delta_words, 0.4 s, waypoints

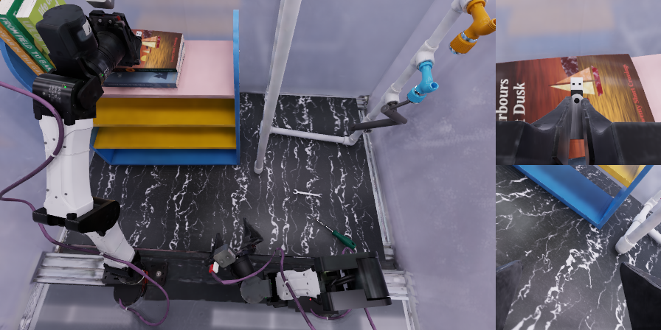R -33 765 156, -42 0 91, 81 -44 38, 96. L -255 409 521, 14 17 98, 99 -2 -14, 12. Camera 903, 2 90 44, 100 -2 0

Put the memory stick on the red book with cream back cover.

R right 0 open 1 L left 2 down 8 away 14 cw 1 tipleft 1 close 12
